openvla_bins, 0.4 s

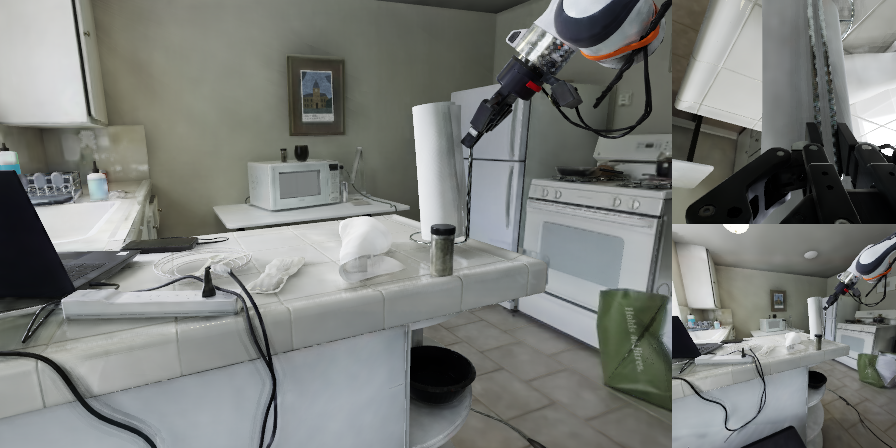R 269 -167 799, -48 69 53, -60 18 -78, 17. Camera 248, -3 -98 -21

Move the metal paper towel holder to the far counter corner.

114 121 167 128 137 130 0
